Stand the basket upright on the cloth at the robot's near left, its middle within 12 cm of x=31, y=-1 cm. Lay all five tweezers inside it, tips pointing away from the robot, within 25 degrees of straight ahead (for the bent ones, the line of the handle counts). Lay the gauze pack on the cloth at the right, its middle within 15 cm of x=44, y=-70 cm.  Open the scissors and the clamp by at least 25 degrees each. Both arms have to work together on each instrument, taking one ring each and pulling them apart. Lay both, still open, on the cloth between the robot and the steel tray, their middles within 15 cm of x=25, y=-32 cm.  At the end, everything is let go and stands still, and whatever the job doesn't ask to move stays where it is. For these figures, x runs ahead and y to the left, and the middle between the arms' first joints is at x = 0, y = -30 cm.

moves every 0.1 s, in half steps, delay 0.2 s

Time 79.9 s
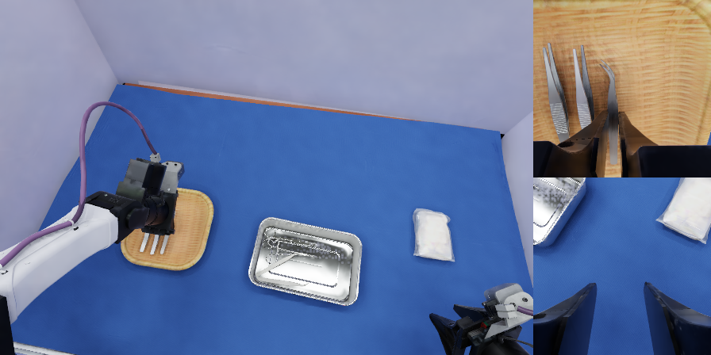C563 R582649265473554580595501531044 L444679313506592538599500484008

L493512505503494500492
L495504506503494500492
L493502502
L493502499
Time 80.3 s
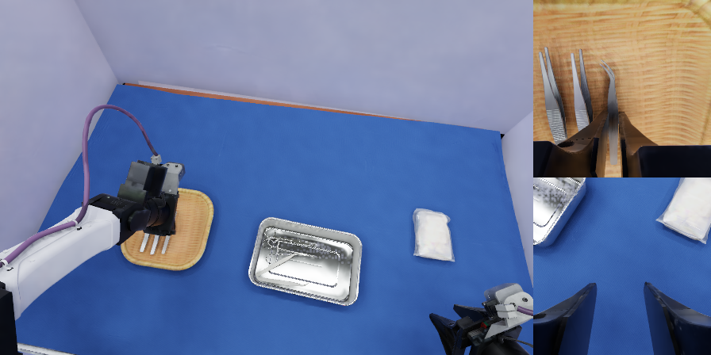C563 R582649265473554580595501531044 L445681314507592539599500484008

L493502499
L493502499
L493502499
L494502498
L494502498
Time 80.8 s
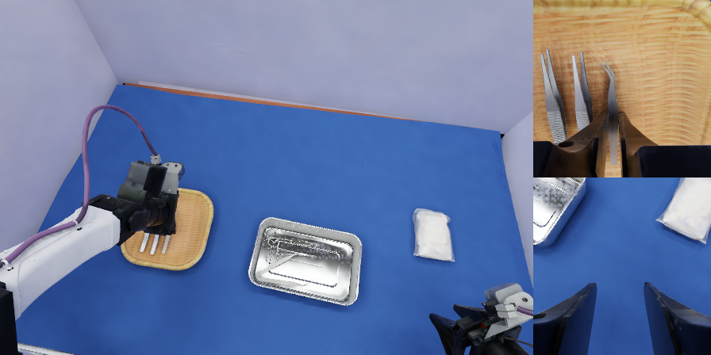C563 R582649265473554580595501531044 L444681314506592540599500486008

L497502497
L497502497
L497502497
L497502497
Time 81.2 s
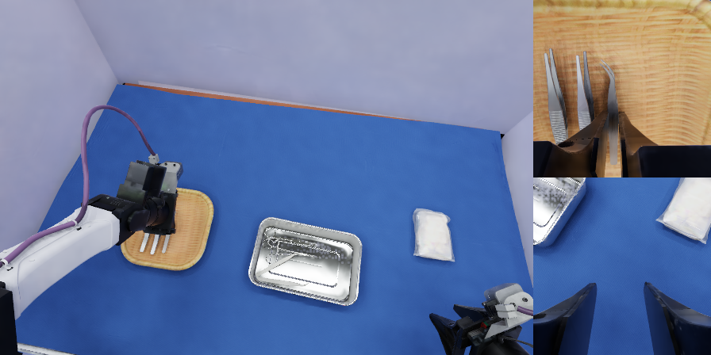C563 R582649265473554580595501531044 L444681314505592540599500487009

L498502496
L498502496
L498502496
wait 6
L500500497499502502514
L500500497499502502510
L501500498499502502509
L505494507
L505494507
L505494507
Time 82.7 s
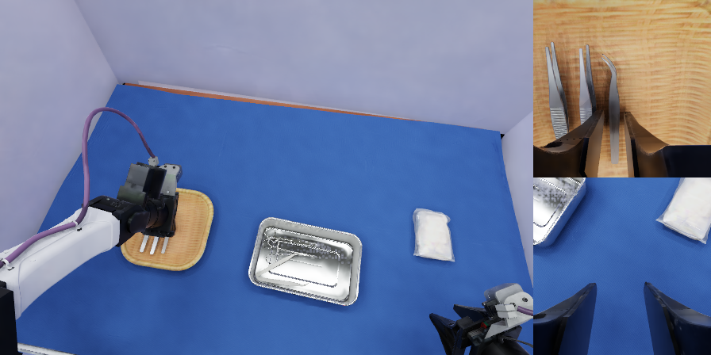C563 R582649265473554580595501531044 L443682313504592539599501487018

L505464507
L505432507
L513412506503504497500
L526396509508506497500
L551412499510516495500
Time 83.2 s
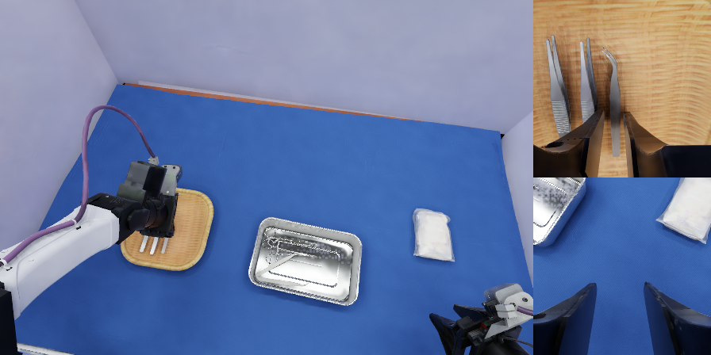C563 R582649265473554580595501531044 L443679313503594535599501487018

L573434486507526495500
L589456479505534497500
L592466479504536495500
L594464486508536494500
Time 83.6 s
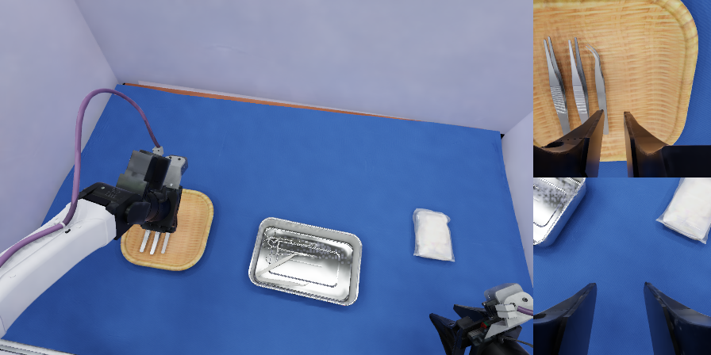C563 R582649265473554580595501531044 L452671309507593535597502475018

L597464488508536491500
L598470487508536491500
L601472487505536491500
L602478485504536493500
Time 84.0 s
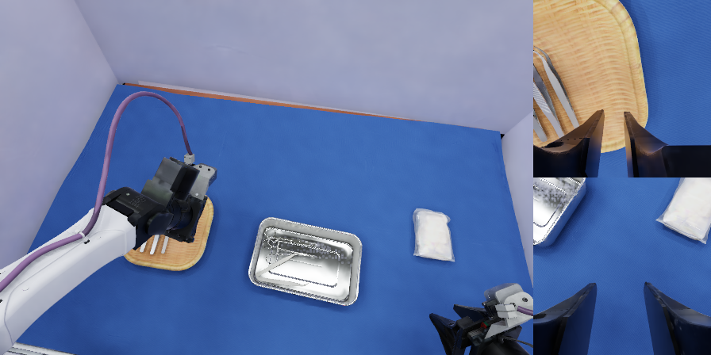C563 R582649265473554580595501531044 L462668306512593535592503460018

L602480482502536491500
L602480479502536491500
L603478478501538490500
L605478479501538490500
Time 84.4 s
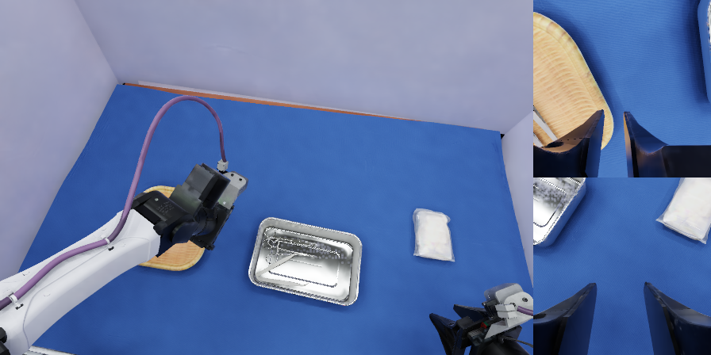C563 R582649265473554580595501531044 L474668302518593532583503445018

L606478478501538490500
L604478474501538490500
L604478474501538490500
L604478474501538490500
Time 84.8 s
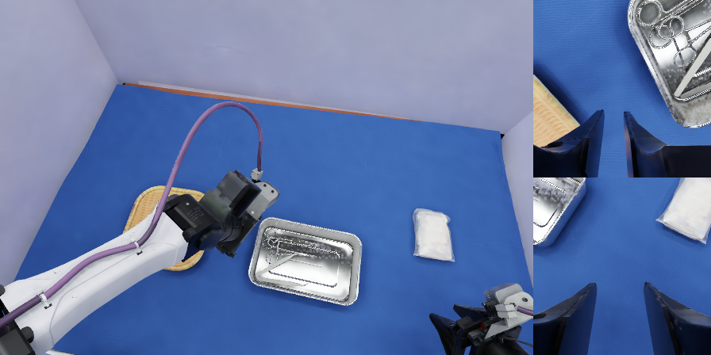C563 R582649265473554580595501531044 L489667298524593528571503429018

L603478472499538492500
L576480479499528492500
L571484479498528490500
L562486480498526490500
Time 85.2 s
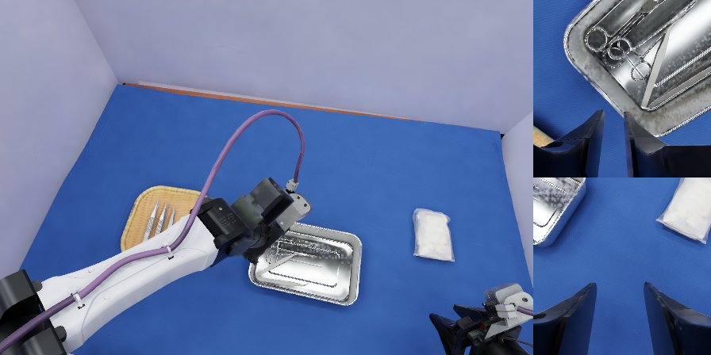C563 R582649265473554580595501531044 L500666295528593524559503420018

L568486482498526490500
L560486483498522490500
L548494484498516490500
L536500489498510490500
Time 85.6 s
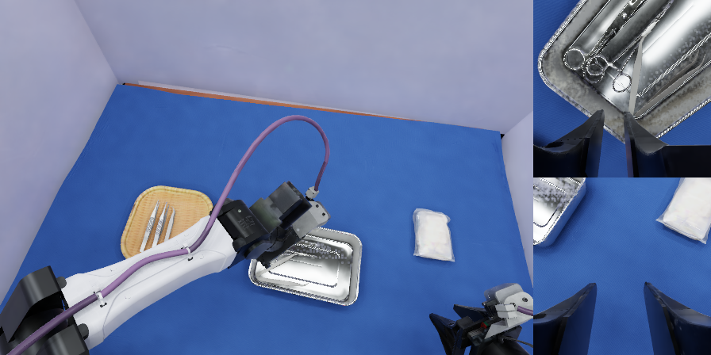C563 R582649265473554580595501531044 L506667293530593520551502414018

L533504492498508490500
L535506493499508489500
L536506492500508487500
L538506493500508487500
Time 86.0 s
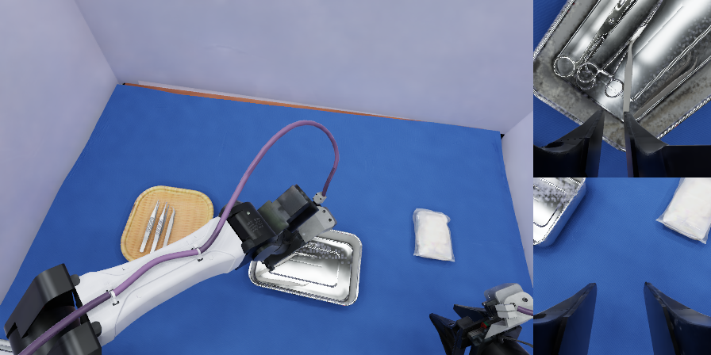C563 R582649265473554580595501531044 L507669292529594519549502413018

L536510492500506487500
L532512490499506489500
L529508491498506490500
L526504491498506490500
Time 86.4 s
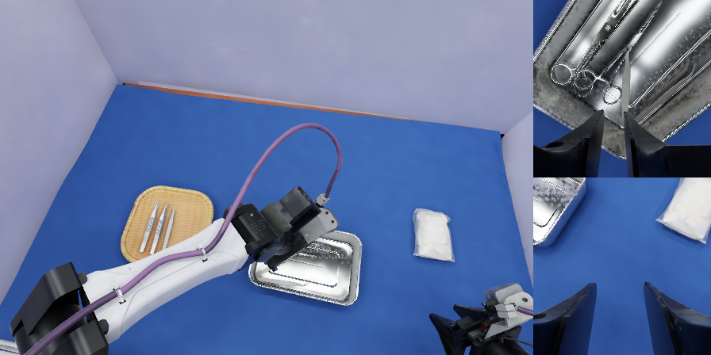C563 R582649265473554580595501531044 L508670293531593519548502412018

L526498491499506489500
L526496491499504489500
L526496491499504489500
L523496491499504492500
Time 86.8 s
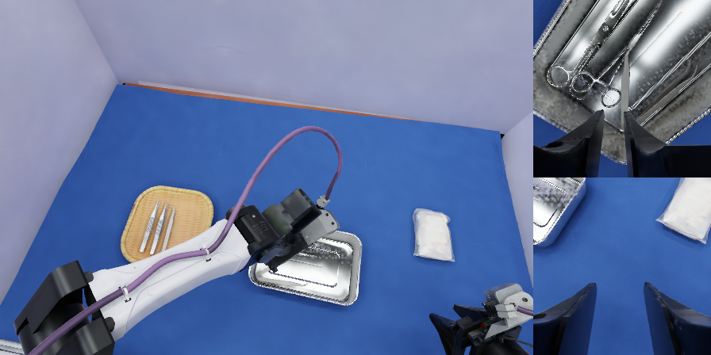C563 R582649265473554580595501531044 L509671293531593519548502412018

L515496495500502494500
L508498497
hold
hold
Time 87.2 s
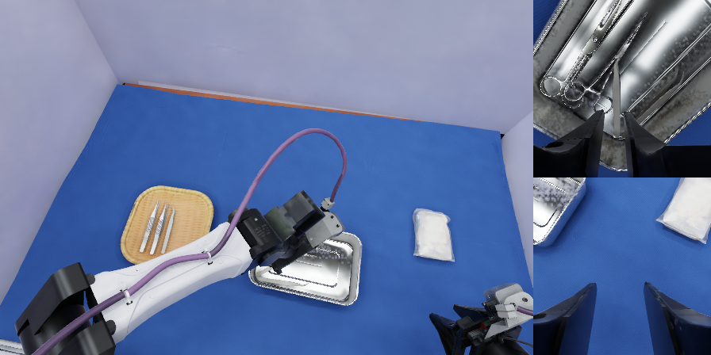C563 R582649265473554580595501531044 L512671291535592518546500411018

hold
hold
L497518497
L498534496
L498534496
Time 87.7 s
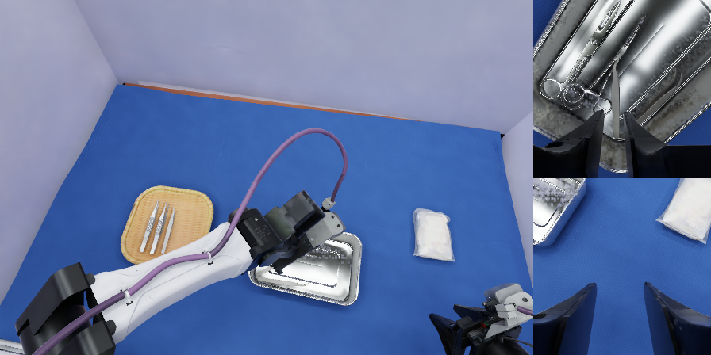C563 R582649265473554580595501531044 L512671291535592518546500411018

L503534500
L505530504
L505530504
L503524503
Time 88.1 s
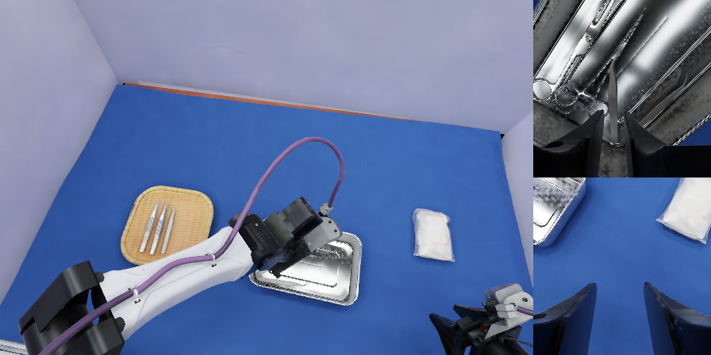C563 R582649265473554580595501531044 L511676290535592518546500411018

L505522504
L505518504
L502520504
L500524503
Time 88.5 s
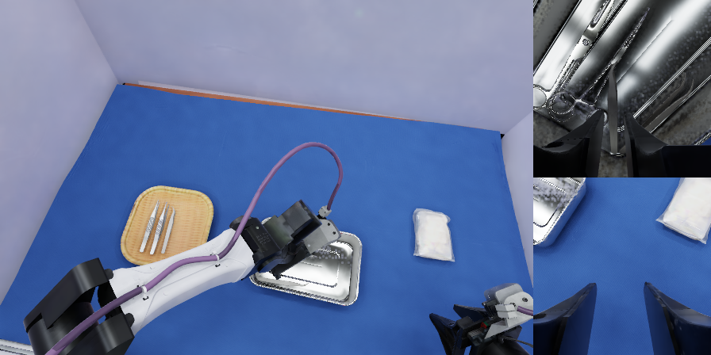C563 R582649265473554580595501531044 L511679291535592518546500411018

L500526503
L500520503
L500512503
L499508502
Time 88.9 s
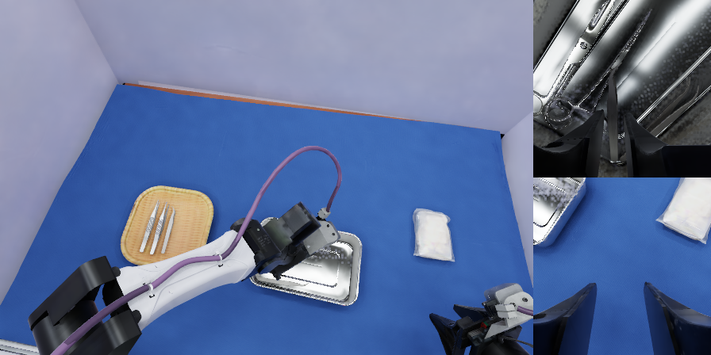C563 R582649265473554580595501531044 L511681291535592518546500411018

L497508500
L497508500
L497508500
L497508500
L497508500
L496508499
L496508499
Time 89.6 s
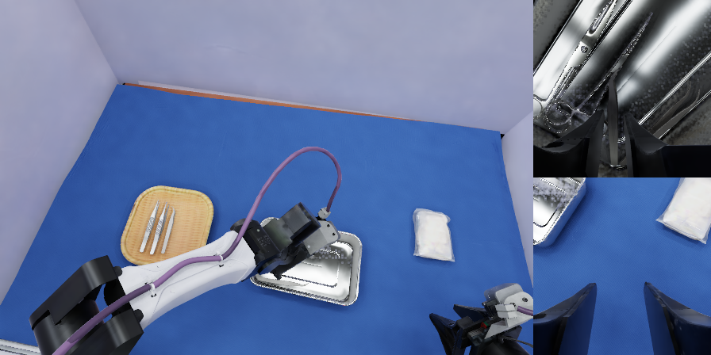C563 R582649265473554580595501531044 L512682291536592518546500411018

L496504499
hold
hold
L497498500
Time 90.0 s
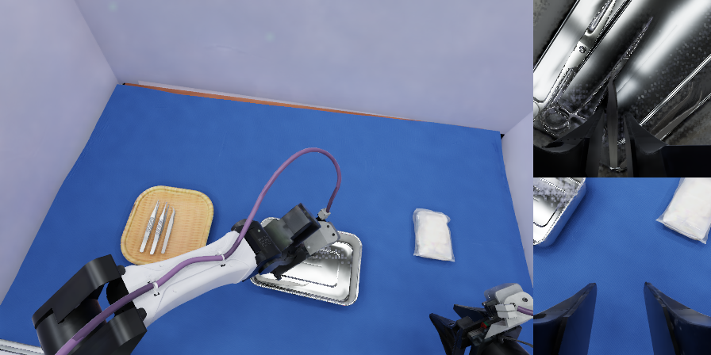C563 R582649265473554580595501531044 L512683291535592518546500411018

L497496500
L497496500500500500482
L498498499500500500482
L497498500500500500489
L496498502500500500492
L496498502500502500492
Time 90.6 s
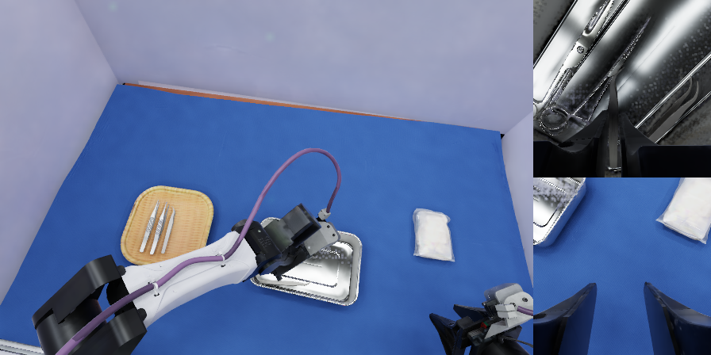C563 R582649265473554580595501531044 L512683290536592518546499411008

L496498502500502500492
L500496497499510504492
L505496494496518507492
L508496491494526510492
L513494488492532512492
L512480486497528503492
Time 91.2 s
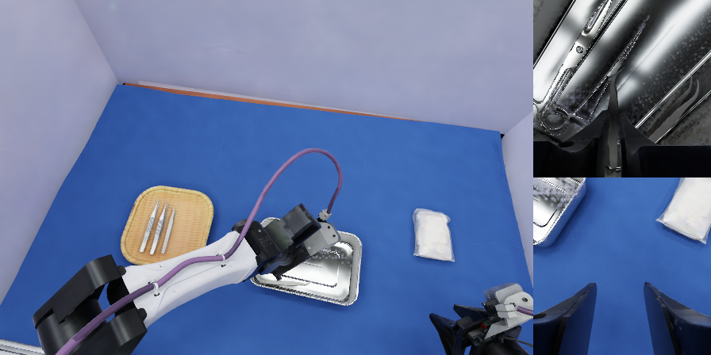C563 R582649265473554580595501531044 L512683290534592516543500410008

L510464485501520493492
L507438485501514490492
L509410487501510490492
L511376491501508490492
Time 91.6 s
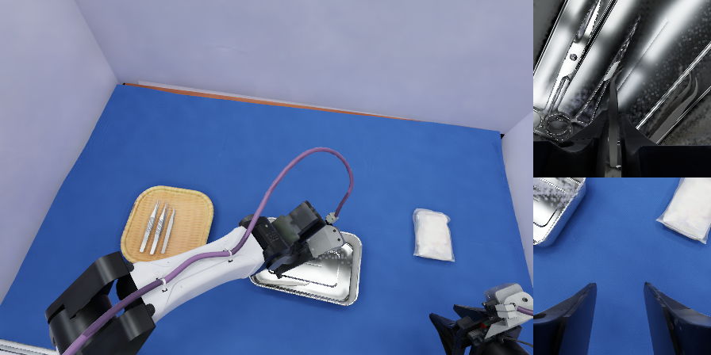C563 R582649265473554580595501531044 L512683290533594513535500406008

L513348498503508490492
L495348509505496488492
L471362515505484488492
L438404520502472491492
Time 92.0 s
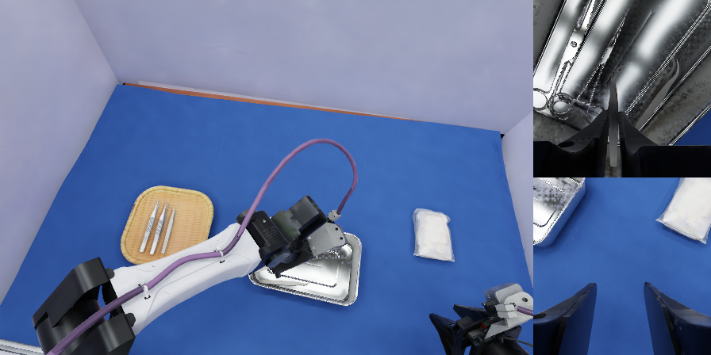C563 R582649265473554580595501531044 L512670290534593512534500406008

L423434529502462494492
L409460538501456496492
L409474538503454497492
L415478538504454495492
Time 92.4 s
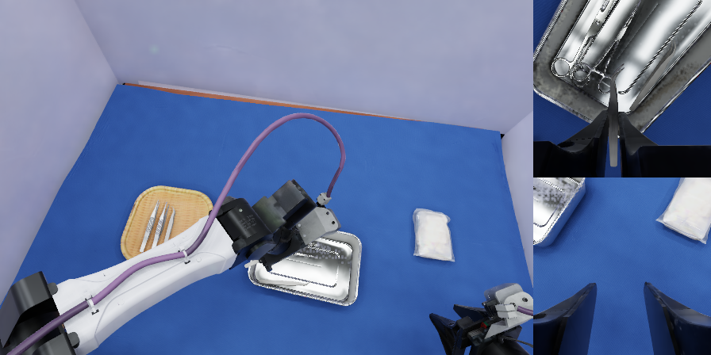C563 R582649265473554580595501531044 L503662292533593516546499411008

L420474542507454492492
L426472547511452491492
L429474552512452489492
L429480552513452490492
